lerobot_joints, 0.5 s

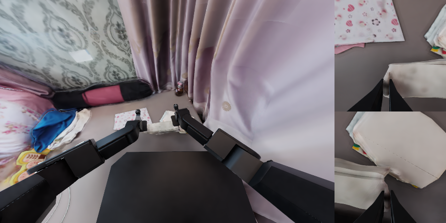R joints -21 8 49 -75 -27 -30 73, 508 -45 140, 14 7 -99, 23 -97 -3, 9. L joints 18 -32 -58 93 51 52 -47, 480 207 144, 35 2 -94, 7 -100 1, 9. Torso joints 328. Base. Camera 221 24 757, 53 1 -85, -1 -100 -1
{"right_j1.pos": -21.3, "right_j2.pos": 7.6, "right_j3.pos": 49.0, "right_j4.pos": -74.7, "right_j5.pos": -26.6, "right_j6.pos": -30.0, "right_j7.pos": 73.3, "right_grip.pos": 9, "left_j1.pos": 17.7, "left_j2.pos": -32.5, "left_j3.pos": -58.3, "left_j4.pos": 93.0, "left_j5.pos": 51.3, "left_j6.pos": 51.7, "left_j7.pos": -46.8, "left_grip.pos": 9, "t1.pos": 327.7, "forward.pos": 0.0, "left.pos": 0.0, "turn_left.pos": 0.0}

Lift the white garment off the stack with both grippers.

{"right_j1.pos": -21.3, "right_j2.pos": 7.6, "right_j3.pos": 49.0, "right_j4.pos": -74.7, "right_j5.pos": -26.6, "right_j6.pos": -30.0, "right_j7.pos": 73.3, "right_grip.pos": 0, "left_j1.pos": 17.7, "left_j2.pos": -32.5, "left_j3.pos": -58.3, "left_j4.pos": 93.1, "left_j5.pos": 51.3, "left_j6.pos": 51.7, "left_j7.pos": -46.8, "left_grip.pos": 0, "t1.pos": 327.7, "forward.pos": -13.6, "left.pos": 20.4, "turn_left.pos": 2.5}
